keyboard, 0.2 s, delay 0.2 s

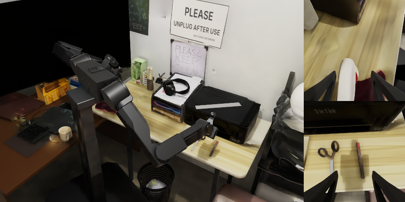R 342 1097 1266, 40 77 51, 80 -2 -60, 59. L -230 1074 1776, 63 76 -17, -25 -1 -97, 59. Camera 1255, 0 56 83, 100 0 0

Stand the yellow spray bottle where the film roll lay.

L> a20 r25 w5 z12
